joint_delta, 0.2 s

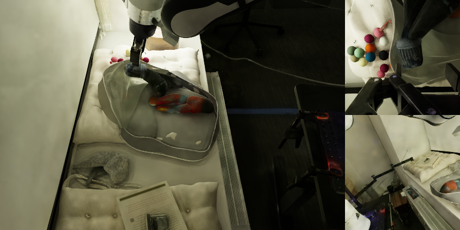R joints -16 36 12 -81 -20 130 6, 774 -121 217, 23 -16 -96, 6 99 -15, 65. Camera 582 513 744, 8 -62 -78, -99 -13 0

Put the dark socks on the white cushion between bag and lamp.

R490496502490494524473501
